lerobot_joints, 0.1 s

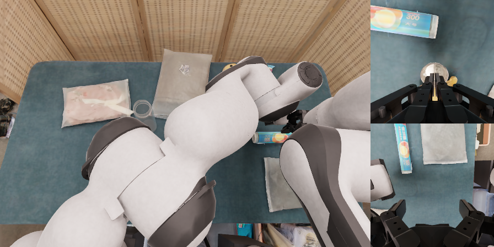R joints 0 -41 1 -153 1 113 44, 335 -243 321, 2 1 -100, -100 -2 -2, 85. L joints -38 41 -7 -87 17 131 66, 538 -244 111, 15 5 -99, -25 97 1, 2. Camera 166 25 866, 37 0 -93, 8 -100 3
{"right_j1.pos": 0.2, "right_j2.pos": -41.3, "right_j3.pos": 1.0, "right_j4.pos": -152.6, "right_j5.pos": 1.0, "right_j6.pos": 112.6, "right_j7.pos": 44.0, "right_grip.pos": 100, "left_j1.pos": -38.3, "left_j2.pos": 41.4, "left_j3.pos": -7.4, "left_j4.pos": -86.6, "left_j5.pos": 17.0, "left_j6.pos": 131.0, "left_j7.pos": 66.0, "left_grip.pos": 3}

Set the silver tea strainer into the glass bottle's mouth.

{"right_j1.pos": 0.2, "right_j2.pos": -41.3, "right_j3.pos": 1.0, "right_j4.pos": -152.6, "right_j5.pos": 1.0, "right_j6.pos": 112.6, "right_j7.pos": 44.0, "right_grip.pos": 100, "left_j1.pos": -38.0, "left_j2.pos": 40.2, "left_j3.pos": -7.6, "left_j4.pos": -87.2, "left_j5.pos": 16.8, "left_j6.pos": 130.6, "left_j7.pos": 66.3, "left_grip.pos": 0}
